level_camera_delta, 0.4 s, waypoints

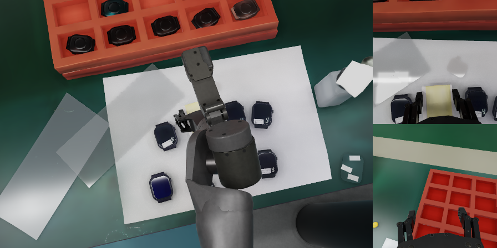R 636 557 489, -40 58 71, 88 2 48, 72. L 26 724 188, -15 87 47, 96 1 29, 52. Camera 768, 1 98 22, 100 -1 0

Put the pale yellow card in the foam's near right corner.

L528476492501501499495
